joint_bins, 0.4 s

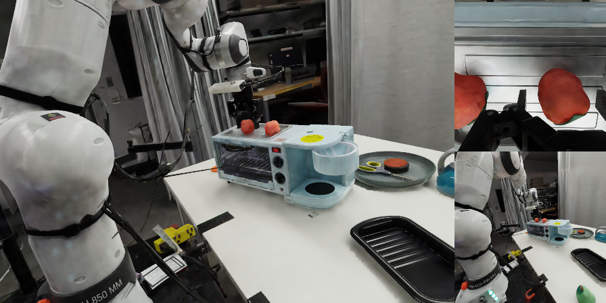R joints 25 28 14 -96 -9 124 22, 540 403 215, 0 -1 -100, -35 94 -1, 77. Camera 86 -431 467, 37 87 -33, 88 -44 -18

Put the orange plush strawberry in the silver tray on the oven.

127 116 130 142 132 102 126 220
